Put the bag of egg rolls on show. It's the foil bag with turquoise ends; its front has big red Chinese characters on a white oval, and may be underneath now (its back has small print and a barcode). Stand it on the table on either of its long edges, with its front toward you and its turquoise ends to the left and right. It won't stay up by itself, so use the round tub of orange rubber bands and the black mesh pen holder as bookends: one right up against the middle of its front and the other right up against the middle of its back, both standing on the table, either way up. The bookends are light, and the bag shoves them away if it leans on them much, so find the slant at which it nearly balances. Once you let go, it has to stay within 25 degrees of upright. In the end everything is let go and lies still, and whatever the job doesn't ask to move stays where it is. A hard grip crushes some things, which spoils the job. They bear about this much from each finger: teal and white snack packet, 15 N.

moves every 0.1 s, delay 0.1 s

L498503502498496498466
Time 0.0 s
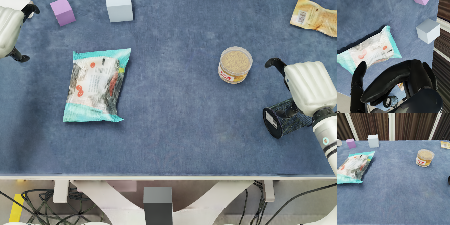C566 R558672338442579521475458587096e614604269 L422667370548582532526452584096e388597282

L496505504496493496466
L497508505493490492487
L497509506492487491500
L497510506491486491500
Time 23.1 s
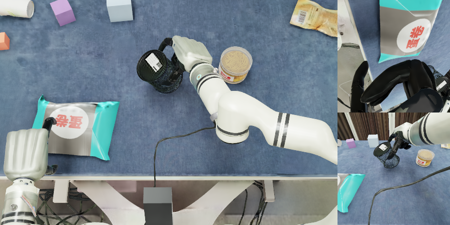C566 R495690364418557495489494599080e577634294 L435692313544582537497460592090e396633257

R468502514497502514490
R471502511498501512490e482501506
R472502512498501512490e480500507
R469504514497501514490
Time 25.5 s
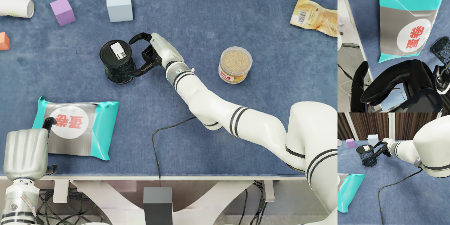C566 R477699376402518498498500600088e557637296 L435692313544582537497460592090e396633257

R511498501
R509498500
R509499500
R508499500
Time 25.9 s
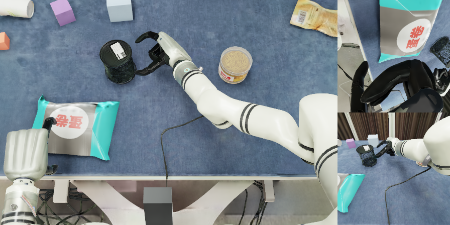C566 R481698376402518498498500600088e562635298 L435692313544582537497460592090e396633257

R508499501e507494505
R507498501e506493506
R504498501
R502499500
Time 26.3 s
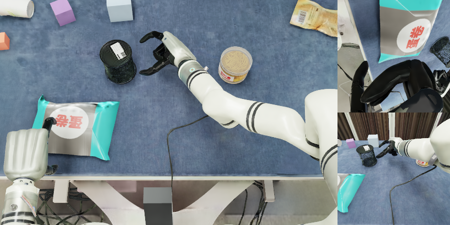C566 R484698377402518498498500600088e564633299 L435692313544582537497460592090e396633257

hold
hold
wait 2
R504496500502498497500 L501502511496501501495
R508493499504496494500 L502505521492502502495
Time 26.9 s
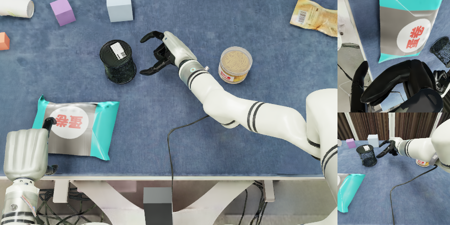C566 R484698376402519497497499600088e565632300 L435692314544582536498461592090e395632259

R513492499505496490500 L504504531488503503491
R515492497506495488500 L505505535485503503491
R509494498504496493500 L505502525490502501491
R511496498506496491500 L504501524489502502491
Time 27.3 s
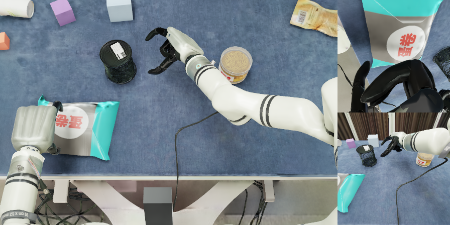C566 R489695376406533493490492599088e570627302 L436694325541589520502477597082e393624271

R515496496508494487500 L503504529484502504492
R519495498509493486500 L505499535483503503500
R519496498509493486500 L505499531483503503500
R518498496509493485500 L504497527483503504500
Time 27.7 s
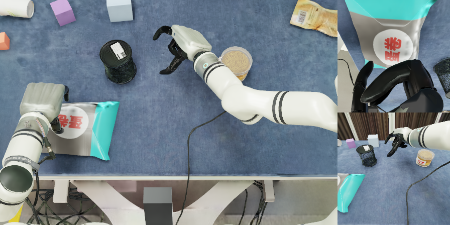C566 R496693374414550490479484596088e575622304 L437696335537593498505501600072e394611286

R519498496509493485500 L504497525483502504500
R519498497508493486500 L504496522483502504500
R520498498509493486500 L504497520483502504500
R520498497509493485500 L503497517483501503500
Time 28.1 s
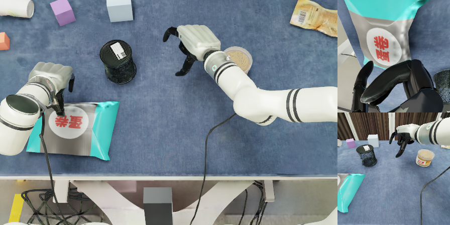C566 R504693373428569489465478591089e579617305 L438696343530591472508527596072e402593300

R520498497509493485500 L503498515484501503500
R520498498509493486500 L502499511483501503500
R520499498509492486500 L503500509483500503500
R520500497509493485500 L504499508484499502500
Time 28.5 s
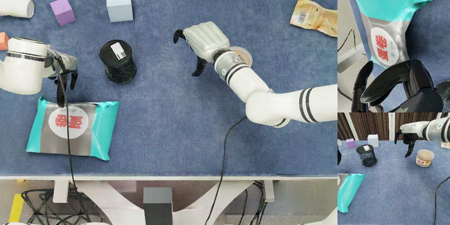C566 R512692372446584493451476584089e582612306 L437696347522583448508552585072e415582309

R520500497509493485500 L504500504483499502500
R519499497508493486500 L505501502485497501500
R520499499509493486500 L506502499487496501500
R520499498509493486500 L504502498492497500500
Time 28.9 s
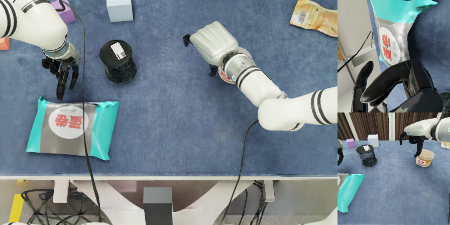C566 R521692371466594499437478575089e584609306 L437696349517570430506570571072e425584313

R520500497509493485500 L504501499497498499500
R520501498509493485500
R519501498508493486500
R520501499508493486500
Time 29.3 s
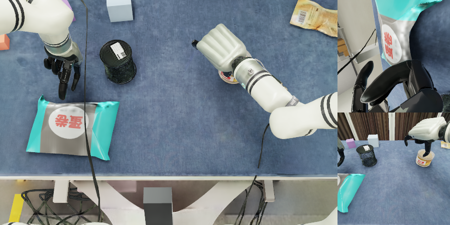C566 R529692370487599510426484565089e586607306 L438696349519566428506573568072e427588314

R519502499508493486500
R512502499505496491500
R510501500505497493500
R510501501505496492500
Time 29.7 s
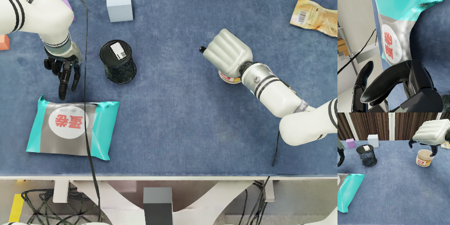C566 R535693369502598518419491557089e587606305 L438696349519566428505573568072e427588314

R510503500504496492500
R507502500504497494500
R507501501504497495500
R507503500503497495500
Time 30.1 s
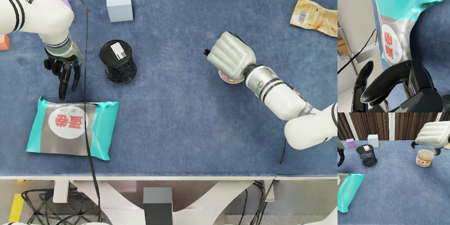C566 R539694369511596525415496553089e587606305 L438696349519566427505573568072e427588314

R507503500503497494500
R506502500503498494500
R502501500502499497500
hold
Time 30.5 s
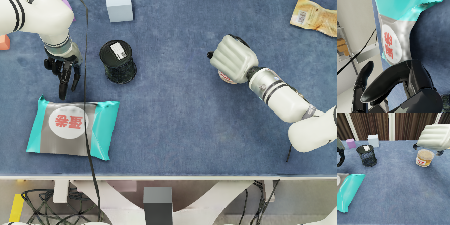C566 R542694369517594529413500550089e587607305 L438696349519566427505573568072e427588314

hold
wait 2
L500511497
L499522495
L498527491500499501500
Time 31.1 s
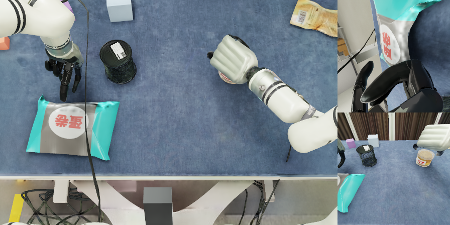C566 R542695369517594530413500550089e587607305 L438699348519566428506573568072e427589314

L497526491
L498517486
L498509482
L497503481
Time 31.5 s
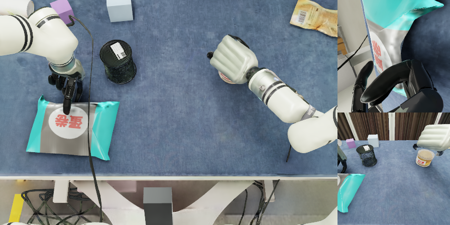C566 R542695369517594530413500550089e587607305 L438708343520566428504573568072e427594314

L496500481
L496498488500501500495
L497498496500501500495
L498498500500501501491
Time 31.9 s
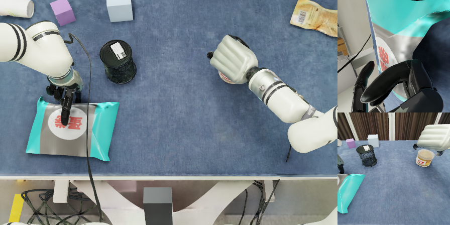C566 R542695369517594530413500550089e587607305 L437708337520566428504573568068e425591313

L499498499500501501491
L499498499500500500491
L499498500500500500491
L499498500501500500491
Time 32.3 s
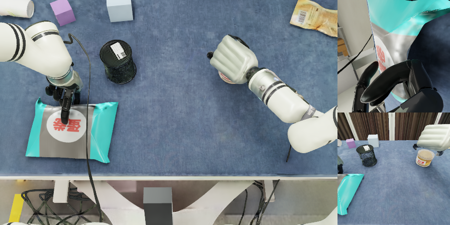C566 R542695369517594530413500550089e587607305 L437707337519566427504573568052e424590313

L500498499501500500491
L499498499500501500491
L500498500500501500491
L500498500500500500491
